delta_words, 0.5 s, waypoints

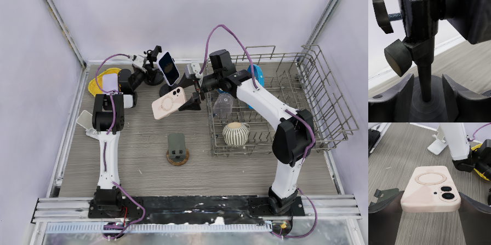R -27 711 511, -95 24 -18, -22 -15 96, 76. L -168 891 827, 55 -4 84, 84 4 -55, 42. Camera 968, -1 87 50, 100 1 0

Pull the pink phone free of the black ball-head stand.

R tipaway 0 close 41 L left 5 down 9 near 7 tipnear 5 ccw 1 open 1
